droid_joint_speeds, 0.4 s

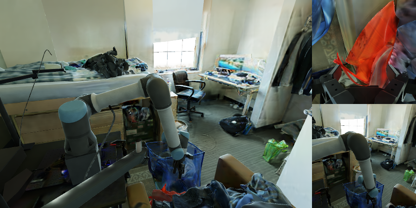R joints -192 -15 89 -147 -115 2, -89 -537 591, -35 36 -86, -91 10 41, 85. Camera -711 -129 1434, 85 -35 -39, -38 -93 0

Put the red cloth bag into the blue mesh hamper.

[-0.03, 0.09, -0.02, -0.09, -0.01, -0.04, 0.00]
